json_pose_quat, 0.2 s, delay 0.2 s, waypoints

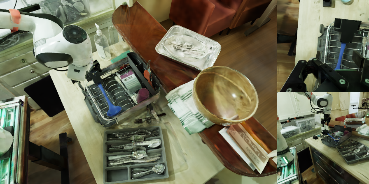R 521 133 255, -11 25 -96, 93 37 -1, 72. Camera 636 -406 960, 13 49 -86, 97 -25 1
{"arm": {"position": [0.521, 0.133, 0.255], "rotation": [0.116, -0.555, -0.820, -0.072], "gripper": 0.072}}

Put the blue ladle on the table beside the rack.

{"arm": {"position": [0.545, 0.175, 0.222], "rotation": [0.121, -0.574, -0.806, -0.081]}}
